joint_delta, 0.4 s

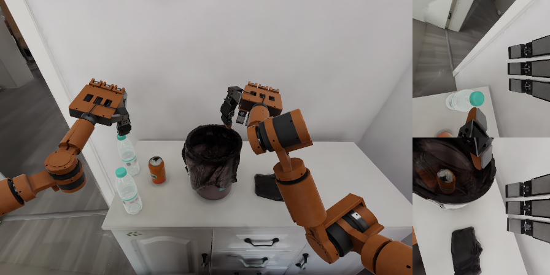R joints 147 -98 -113 -91 -39 79 42, 649 -197 294, -3 38 -93, -26 89 37, 63, tips -134 -47 135, -162 -118 133, -143 -150 130, -118 -174 117. L joints -154 -64 -12 83 -143 47 -81, 738 242 262, 8 21 -98, 77 61 19, 78, tips -133 52 135, -172 141 128, -146 169 126, -118 191 115. Torso joints 513. Base. Head -8 38. Camera 81 -9 695, 78 -11 -62, -14 -99 1

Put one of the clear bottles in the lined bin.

R563575616369484626335499i500500500m500500500r500500500 L500500500500500500500499t500500500i500500500m499501500r499501500 B500500502 E500499
